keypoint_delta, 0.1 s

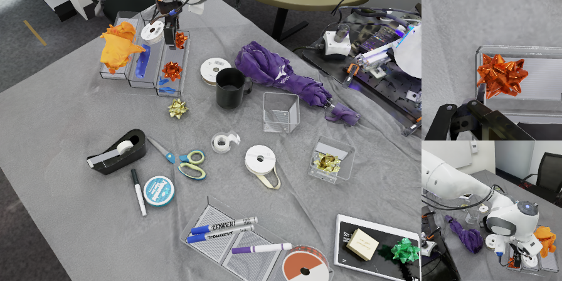R -115 724 746, 1 100 0, -7 0 -100, 87. Camera 777, 0 89 46, 100 0 0

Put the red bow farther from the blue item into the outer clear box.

R498511500498500506498500497
